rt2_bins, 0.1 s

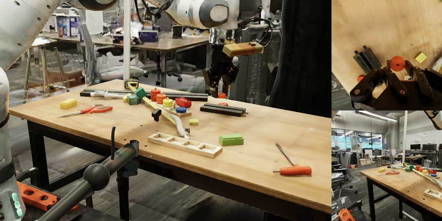R 698 -235 93, 1 0 -100, -93 36 -1, 36. Camera -446 -809 437, 78 54 -30, 57 -82 0

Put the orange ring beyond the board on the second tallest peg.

0 129 138 128 128 128 128 217
